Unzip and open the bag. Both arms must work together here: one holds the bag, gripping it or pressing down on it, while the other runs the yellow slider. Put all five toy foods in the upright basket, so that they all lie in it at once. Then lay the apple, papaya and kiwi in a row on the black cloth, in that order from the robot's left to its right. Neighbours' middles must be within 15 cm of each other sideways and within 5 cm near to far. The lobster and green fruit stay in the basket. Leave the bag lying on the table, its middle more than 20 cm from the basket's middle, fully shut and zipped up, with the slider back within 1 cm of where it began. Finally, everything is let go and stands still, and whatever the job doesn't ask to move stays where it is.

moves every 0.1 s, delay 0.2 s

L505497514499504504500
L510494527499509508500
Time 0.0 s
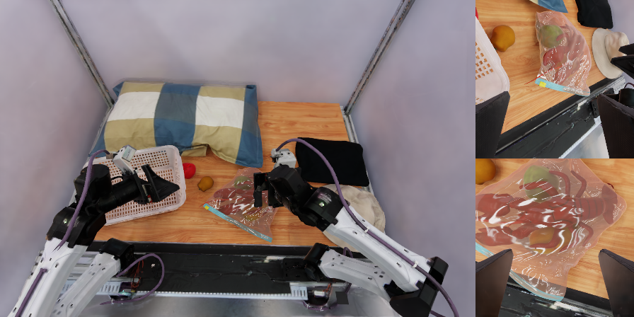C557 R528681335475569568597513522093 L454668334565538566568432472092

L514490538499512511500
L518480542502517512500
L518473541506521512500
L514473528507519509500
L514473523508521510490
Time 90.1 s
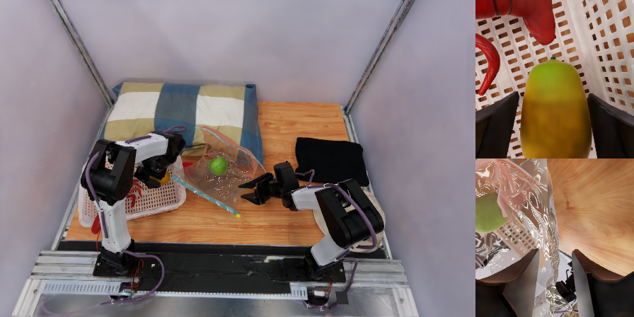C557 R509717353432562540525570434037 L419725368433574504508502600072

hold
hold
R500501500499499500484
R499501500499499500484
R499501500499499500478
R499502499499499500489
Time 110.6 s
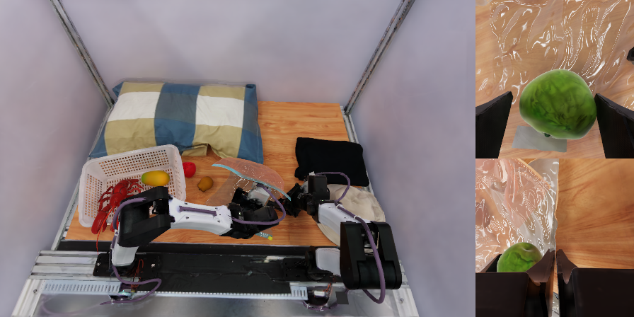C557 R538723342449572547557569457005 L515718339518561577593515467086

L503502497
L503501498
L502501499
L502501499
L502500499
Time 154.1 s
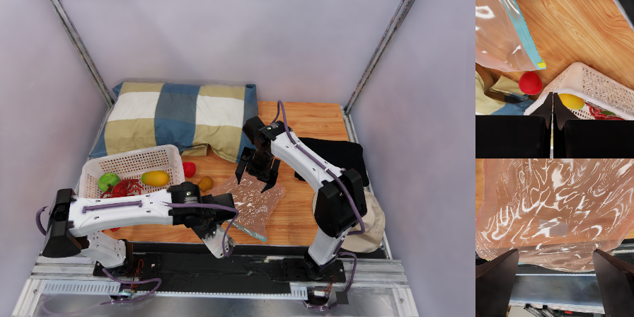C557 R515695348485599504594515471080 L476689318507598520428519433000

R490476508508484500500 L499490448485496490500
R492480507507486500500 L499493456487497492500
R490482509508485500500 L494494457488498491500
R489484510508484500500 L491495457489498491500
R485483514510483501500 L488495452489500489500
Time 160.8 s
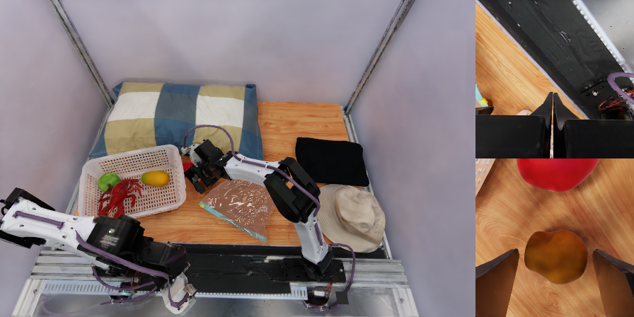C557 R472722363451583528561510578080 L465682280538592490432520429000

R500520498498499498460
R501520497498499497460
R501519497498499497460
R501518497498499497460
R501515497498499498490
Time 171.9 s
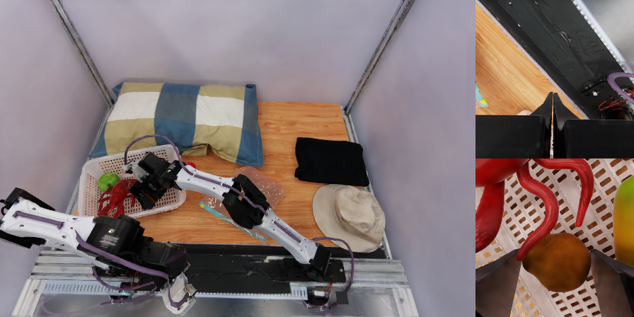C557 R421724345432573500530528591073 L466682280538592490432520429000

R507504504500501497500
R507504504500501497500
R507504503500501497500
R507504503500501497500
R506504503500501497500
R506504503500501497500
R506504502500501497500
R506504502500501497500
R506504502500501497500
R505503502
R505503502
R504503501
R504503501
R504503501
R504503501
R504503501
R504503501
R504503500
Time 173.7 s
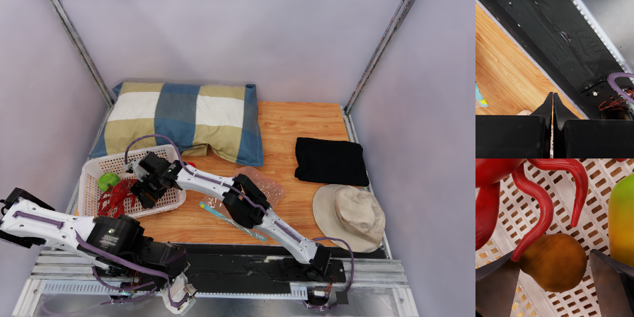C557 R421724346432573501530526592073 L466682280538592490432520429000

R504503500
R504503500
R504502500
R517497504502500492500
R530491508505498487500
R534480508508499485500
R532467505509500486500
R519453498507500493500
R505439492506500500500
R494414495510496511500
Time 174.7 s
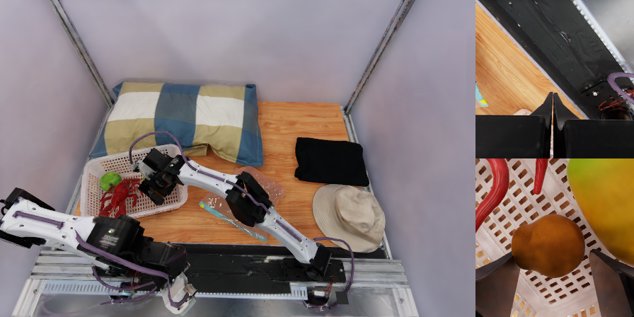C557 R433725351447584507536515592073 L466682280538592490432520429000

R483413496510495516500
R476418496509494519500
R476411497511493521500
R490414504513489524500
R490425503511490523500
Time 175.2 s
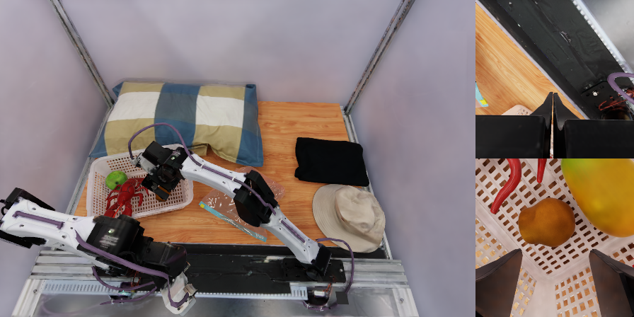C557 R439713352452587514537506593073 L466682280538592490432520429000

R498414511514487529500
R481417512513489530506
R473433503511488527506
R476439504510488527500
R487447505510487528500
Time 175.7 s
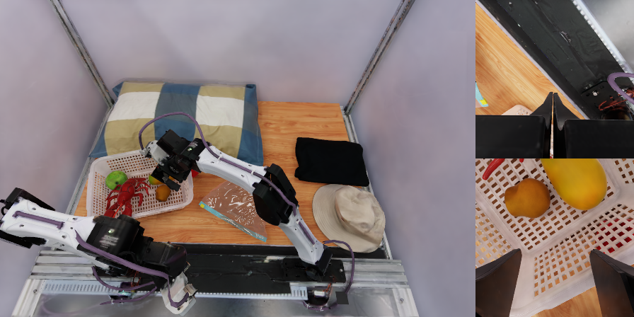C557 R449701357446582520534500594076 L466682280538592490432520429000

R500445508511486529500
R492437510511488529500
R495437516512490529500
R495444514512489528500
R502453510511488527500
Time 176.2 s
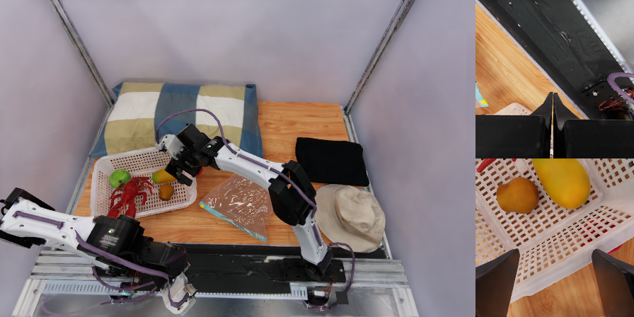C557 R457698363436574521530499595079 L466682280538592490432520429000

R495451504510487526500
R493452511513487529505
R492456514516486531505
R496464514517484532500
R489460511516485529500
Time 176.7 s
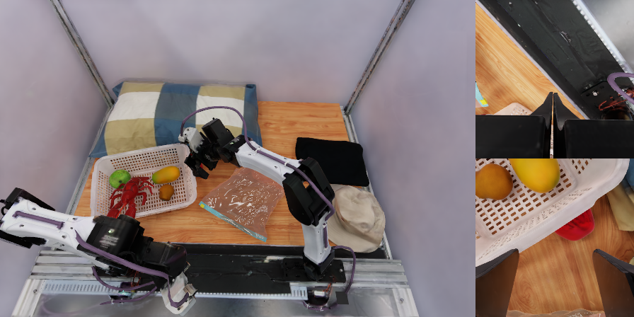C557 R469699369429567522530500596081 L466682280538592490432520429000

R475465509516486527500
R461470504517486526500
R455482499516485525500
R459487497513486521500
R459491495509488518500
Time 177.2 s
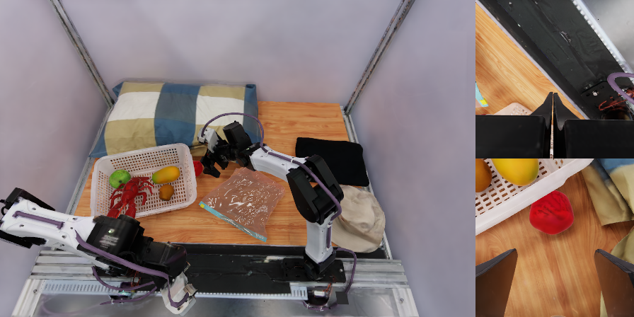C557 R475705375420554525528498596083 L466682280538592490432520429000

R460485494506489516500
R459480493505490516500
R460479491504490515500
R459476492504490515500
R458471493504490515500
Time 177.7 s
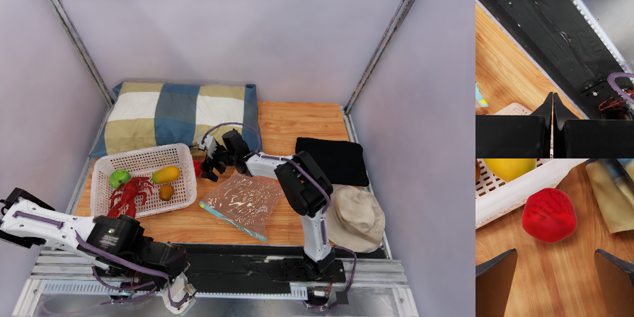C557 R472715377418551524526498596083 L466682280538592490432520429000

R458467495505491516500
R456463497506491517500
R456460499507491518500
R455460500507491518500
R457459499507491517500
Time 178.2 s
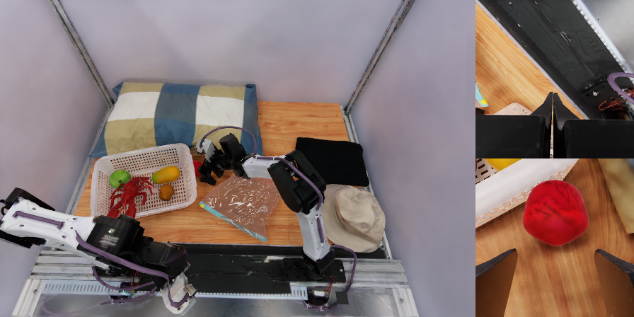C557 R470721376418553522526502596083 L466682280538592490432520429000

R459458497507490517500
R461456496507490516500
R462455496508490516500
R463456496508490516500
R463457495507490516500
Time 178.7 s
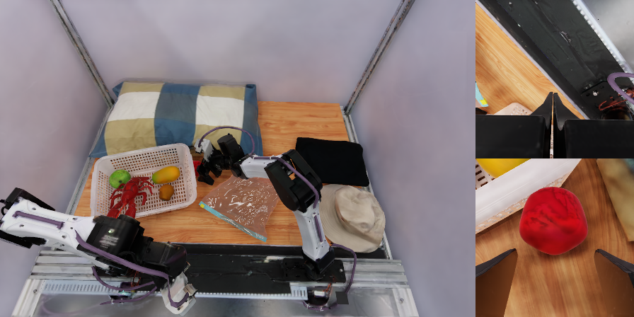C557 R468722377417552522527503596083 L466682280538592490432520429000

R467460495507491515500
R476469497506493512500
R486479499504495508500
R493486501504497506500
R496490502503499504500
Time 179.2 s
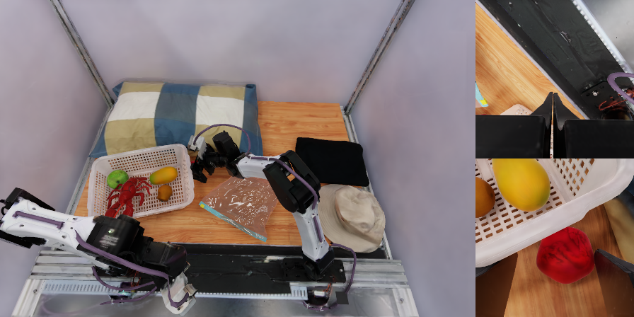C557 R461714375411542518520501598083 L466682280538592490432520429000

R498494502502500502500
R500498501
hold
R502501501
R502501501
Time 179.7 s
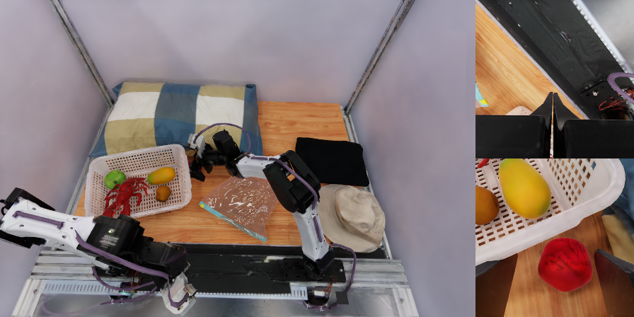C557 R459711376409538517518500598083 L466682280538592490432520429000

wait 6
R498501500
R494501499
R492501499
R489501498
R490502497
R490504497
R490507497
R491508498
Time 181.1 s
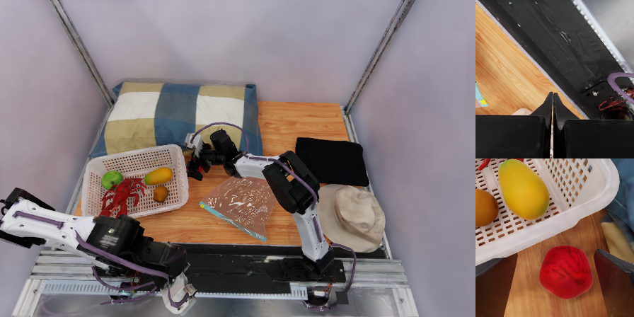C557 R456709375409537518518498598083 L466682280538592490432520429000

R493509498
R496510498
R498510499
R498510499
R499510498
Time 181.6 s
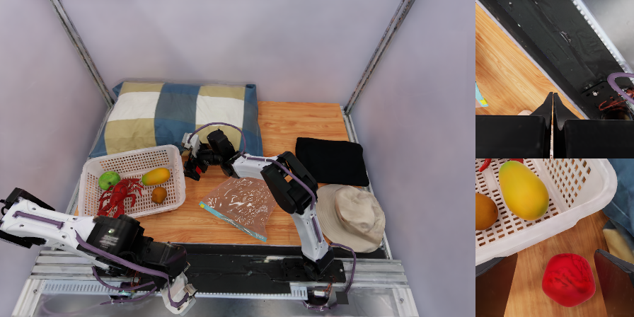C557 R454709375409537518518498598083 L466682280538592490432520429000

R500508498
R501504499
R501502500
hold
hold
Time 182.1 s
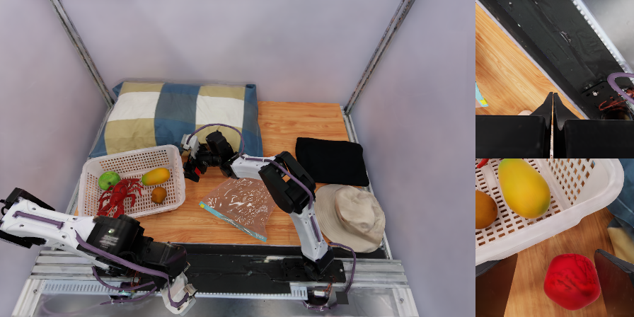C557 R454711375409538517519499598083 L466682280538592490432520429000

hold
R511501503500500500505
R520500505500501500505
R524500507497509500500
R524499507494516499500
R523493507494522500500
R519482510495525502500
R519478510496526503500
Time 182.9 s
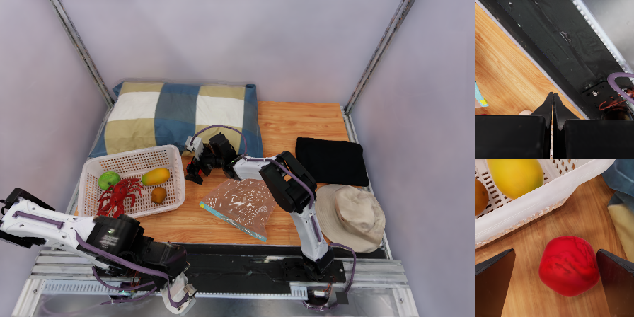C557 R458716375412543522526505596088 L466682280538592490432520429000

R516477509497525503500
R516479506496525503500
R517481505496525502500
R509489505498518503500
R500498505500510503500
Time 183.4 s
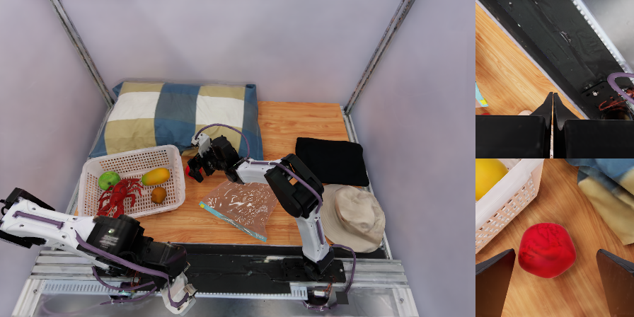C557 R464714378422547542552511584088 L466682280538592490432520429000

R495508504501504502500
R492515504502501502500
R491519505
R490514506503501502500
R489505508504501503500
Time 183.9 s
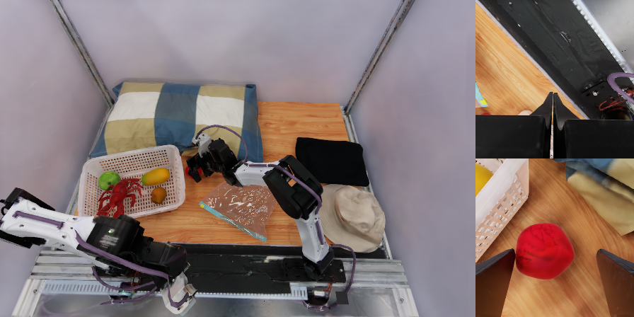C557 R464717378427549548561513578088 L466682280538592490432520429000

R490494509505501504500
R489490510505500505500
R491491509505500505500
R491495509504500505500
R491498508504501504500
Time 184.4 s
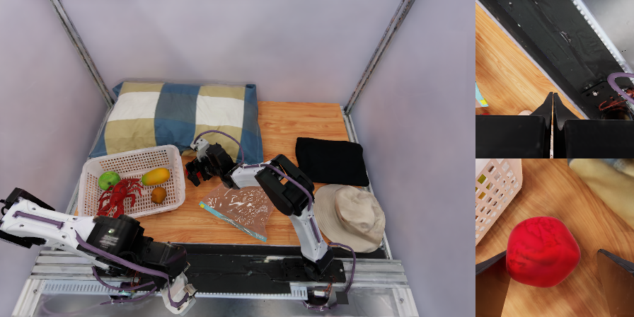C557 R462723378428550548561513578088 L466682280538592490432520429000

R491498508504501504500
R492495507504501503500
R494496505503500503500
R496495504503500502500
R497495504502500502500
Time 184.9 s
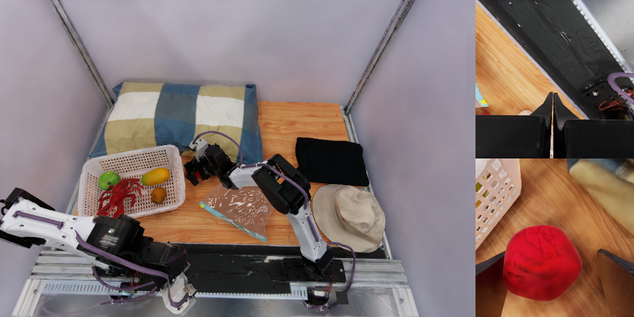C557 R460725380427548549561513578088 L466682280538592490432520429000

R497496504502500502500
R497495504502500502500
R497496504502500502500
R498496503
R499496502
R499496502
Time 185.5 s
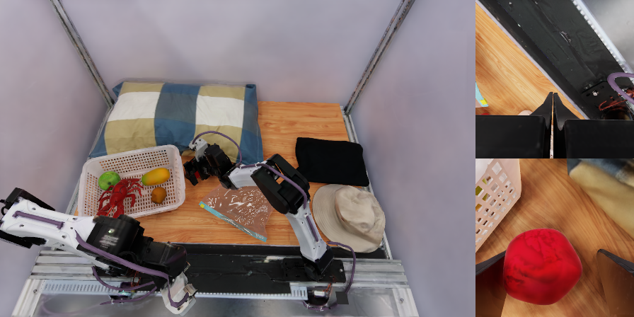C557 R460725380427548549561513578088 L466682280538592490432520429000

R500496502
R500497501
R500498501
hold
R500499501501500500460
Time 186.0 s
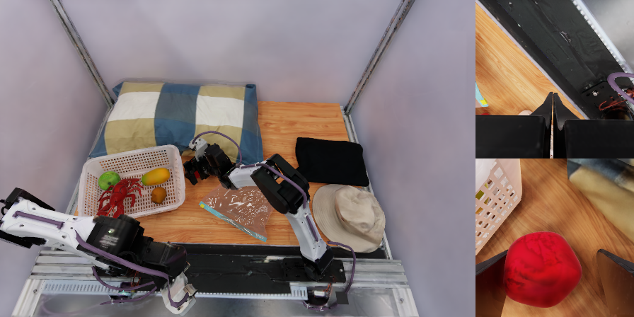C557 R459724381426546549561513579088 L466682280538592490432520429000

R500499501501500500460
R501499501500500500460
R501499500500500500460
R500499500500500500460
R501499500500500500460
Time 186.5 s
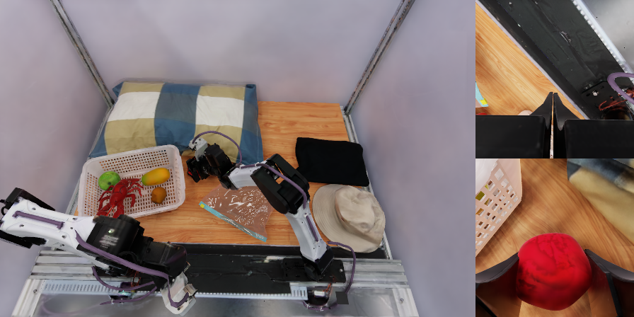C557 R459724381426546549561513579058 L466682280538592490432520429000

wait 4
R505491497
R510483494499500499490
R516475492
R521468488
R527463486496502498490
R531465486493505497490
